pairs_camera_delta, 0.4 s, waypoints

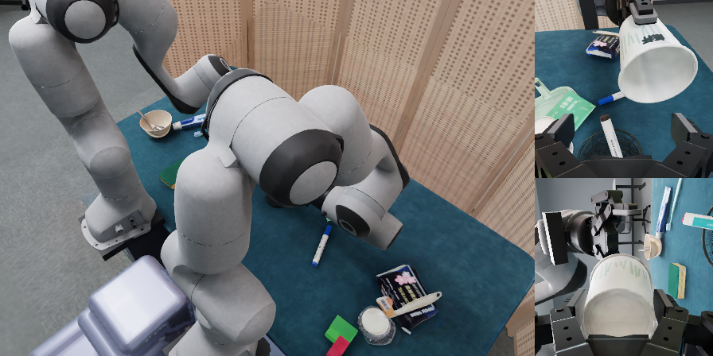R 47 -17 1026, -72 -46 51, 6 70 71, 59. L 5 -69 1103, 56 82 -7, -78 50 -39, 85. Camera 1010, 0 -63 -77

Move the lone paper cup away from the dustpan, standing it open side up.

R: position x=-11 y=-13 z=-3 rotation rx=+5.1 ry=-1.3 rz=+3.0 grip=+1 | L: position x=-20 y=-8 z=-32 rotation rx=-13.3 ry=+7.6 rz=-10.5 grip=+1
